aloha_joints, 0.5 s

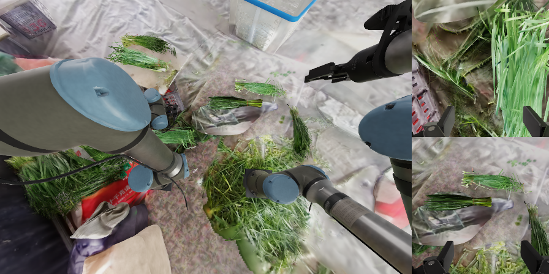R joints -72 -55 -112 -78 84 14, 376 -350 616, 47 2 -88, 4 -100 0, 88. L joints -69 -103 -142 -24 91 107, 385 310 161, -1 0 -100, -100 -8 1, 87. Camera 51 9 946, 28 4 -96, 7 -100 -2
[-1.202, -1.800, -2.481, -0.416, 1.585, 1.865, 0.99, -1.257, -0.954, -1.948, -1.361, 1.460, 0.247, 1.00]

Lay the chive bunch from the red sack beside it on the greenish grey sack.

[-0.919, -1.774, -2.743, -0.174, 1.579, 2.146, 1.00, -1.257, -0.954, -1.948, -1.361, 1.460, 0.247, 1.00]
